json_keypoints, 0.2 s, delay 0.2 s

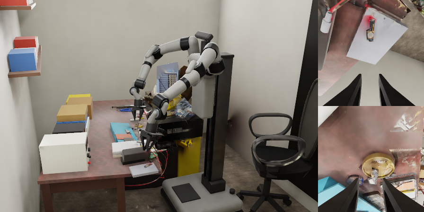R 416 -98 49, 15 23 -96, -87 50 -1, 31. L 526 435 113, 31 15 -94, -43 90 0, 22. Camera 925 1694 822, -33 -88 -34, -94 35 0
{"right": {"points": [398.3, -125.7, 164.5, 438.1, -111.2, 49.3, 393.5, -85.6, 48.7]}, "left": {"points": [488.4, 417.3, 225.7, 516.7, 454.1, 113.1, 534.8, 415.9, 113.0]}}

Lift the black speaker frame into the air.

{"right": {"points": [399.1, -122.6, 152.0, 438.0, -108.2, 36.5, 393.6, -82.4, 36.2]}, "left": {"points": [488.3, 417.4, 225.7, 516.6, 454.5, 113.1, 534.9, 415.8, 113.1]}}
